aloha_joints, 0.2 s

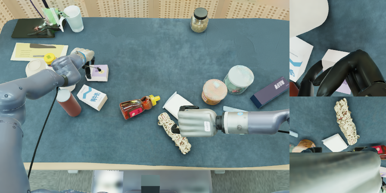R joints 70 -62 -24 -106 -113 60 -44, 281 -110 165, 31 2 -95, -25 97 -6, 69, tips -16 82 132, -24 141 143, -35 75 101, -46 77 80, -64 76 77. L joints -59 -97 -39 -39 -42 23 126, 538 285 29, -22 -18 -96, 97 6 -24, 60, tips 4 84 132, 17 136 147, 28 73 101, 37 82 77, 52 86 66. Camera 16 -3 872, 44 5 -90, 6 -100 -2
[-1.035, -1.692, -0.680, -0.685, -0.730, 0.407, 2.205, 0.63, 0.004, 0.084, 0.132, 0.017, 0.136, 0.147, 0.028, 0.073, 0.101, 0.037, 0.082, 0.077, 0.052, 0.086, 0.066, 1.218, -1.076, -0.414, -1.846, -1.970, 1.048, -0.771, 0.69, -0.016, 0.082, 0.132, -0.024, 0.141, 0.143, -0.035, 0.075, 0.101, -0.046, 0.077, 0.080, -0.064, 0.076, 0.077]

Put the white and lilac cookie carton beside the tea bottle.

[-1.035, -1.692, -0.680, -0.685, -0.730, 0.407, 2.205, 0.16, 0.004, 0.084, 0.132, 0.017, 0.136, 0.147, 0.028, 0.073, 0.101, 0.037, 0.082, 0.077, 0.052, 0.086, 0.066, 1.269, -1.190, -0.413, -1.733, -2.039, 1.022, -0.776, 0.76, -0.016, 0.083, 0.131, -0.024, 0.141, 0.143, -0.035, 0.075, 0.101, -0.046, 0.077, 0.080, -0.064, 0.076, 0.077]
